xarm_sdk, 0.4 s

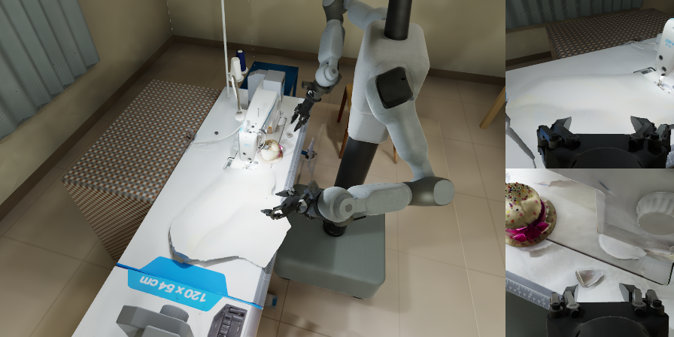R 308 -152 42, 37 17 -91, 41 -91 0, 64. L 295 452 183, 74 -31 -60, -38 -93 1, 89. Camera 171 1116 1068, 18 -66 -73, -96 -27 0
right.set_servo_cartesian([308.2, -151.8, 41.9, 179.9, -24.1, 24.1])
right.set_gripper_position(604)
left.set_servo_cartesian([294.7, 451.7, 183.1, 179.1, -53.4, -21.5])
left.set_gripper_position(850)

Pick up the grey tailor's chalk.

right.set_servo_cartesian([307.8, -141.5, 34.0, 179.8, -23.6, 25.0])
right.set_gripper_position(598)
